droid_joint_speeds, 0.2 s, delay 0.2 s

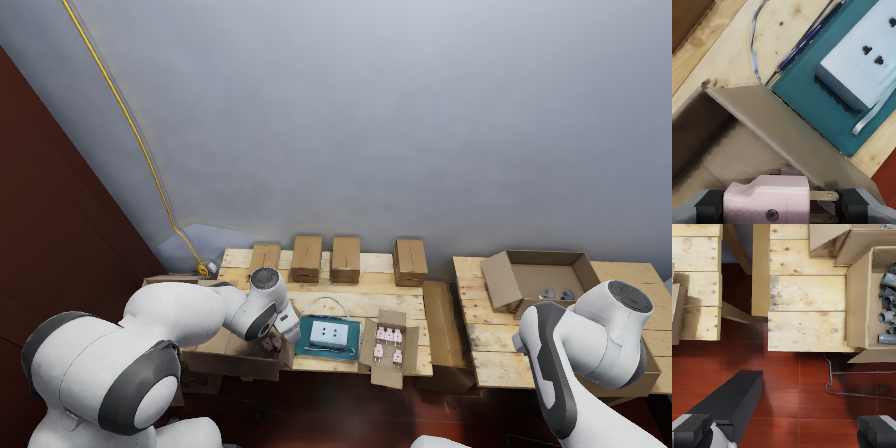R joints -15 -40 -24 -153 -16 113 16, 259 -535 331, 0 2 -100, 3 -100 -2, 78. L joints 21 2 -43 -154 6 157 68, 390 150 129, 5 1 -100, -77 -64 -4, 58. Camera -41 -50 1140, 63 3 -77, 5 -100 0

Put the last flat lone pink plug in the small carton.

[0.00, 0.00, 0.00, 0.00, 0.00, 0.00, 0.00, 0.00, -0.13, 0.12, -0.04, 0.12, 0.12, -0.05, -0.07, 0.33]
